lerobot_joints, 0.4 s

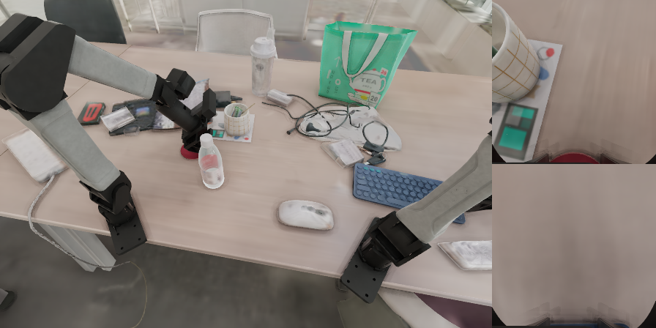R joints -113 101 63 -40 11 43, 183 -568 19, -4 -26 -96, -99 15 0, 54. L joints 31 88 43 -22 30 52, 264 168 14, 17 -58 -80, -97 -24 -2, 58. Camera -218 -49 542, 63 10 -77, 16 -99 0
{"right_j1.pos": -112.9, "right_j2.pos": 100.9, "right_j3.pos": 62.7, "right_j4.pos": -40.5, "right_j5.pos": 10.6, "right_j6.pos": 43.3, "right_grip.pos": 72, "left_j1.pos": 30.7, "left_j2.pos": 88.3, "left_j3.pos": 43.1, "left_j4.pos": -22.0, "left_j5.pos": 30.5, "left_j6.pos": 52.5, "left_grip.pos": 78}

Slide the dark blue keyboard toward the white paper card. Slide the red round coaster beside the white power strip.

{"right_j1.pos": -108.1, "right_j2.pos": 96.1, "right_j3.pos": 56.4, "right_j4.pos": -45.1, "right_j5.pos": 7.9, "right_j6.pos": 47.3, "right_grip.pos": 73, "left_j1.pos": 41.7, "left_j2.pos": 85.8, "left_j3.pos": 38.1, "left_j4.pos": -33.4, "left_j5.pos": 29.9, "left_j6.pos": 66.5, "left_grip.pos": 78}
